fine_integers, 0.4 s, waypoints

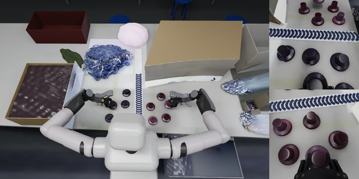R 408 -295 80, 8 59 -80, 99 -13 0, 41. L 399 186 73, 8 -60 -80, -99 -12 -1, 40. Camera -112 -23 1326, 46 2 -89, 2 -100 -1
40846,-29481,8021,-19808,-17468,-6631,4112,39863,18644,7291,19698,-17587,6689,4036

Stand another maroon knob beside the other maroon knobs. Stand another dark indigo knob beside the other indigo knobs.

41109,-29775,6356,-19964,-17249,-6636,2701,40184,19134,6070,19798,-17459,6609,2700
